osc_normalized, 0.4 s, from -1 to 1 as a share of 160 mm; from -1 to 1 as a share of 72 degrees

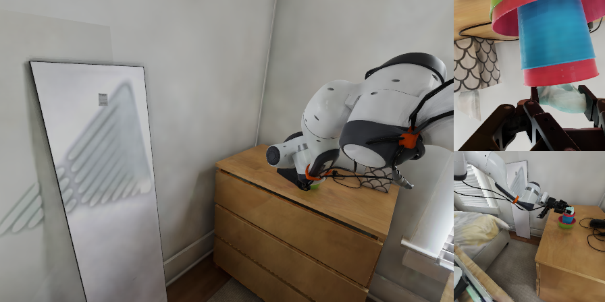R 646 -345 132, 4 -96 -26, 99 0 15, 48. Camera 164 589 516, 71 -60 -36, -62 -78 7

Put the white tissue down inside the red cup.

[0.000, 0.002, -0.002, 0.000, 0.000, 0.000, 0.81]
